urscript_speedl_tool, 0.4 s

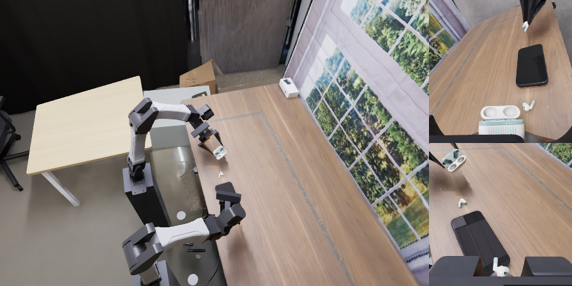R 85 1091 445, 30 55 78, 95 -16 -25, 11. L 18 1098 773, 60 38 -70, -79 42 -45, 57. Camera 1197, 0 80 59, 100 0 0

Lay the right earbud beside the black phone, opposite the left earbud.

speedl(in_tool([-0.090, 0.032, -0.011, -0.26, -0.18, 0.29]), a=5) # right
rq_move(229) # right
speedl(in_tool([0.000, 0.000, 0.000, 0.00, 0.00, 0.00]), a=5) # left
rq_move(200) # left
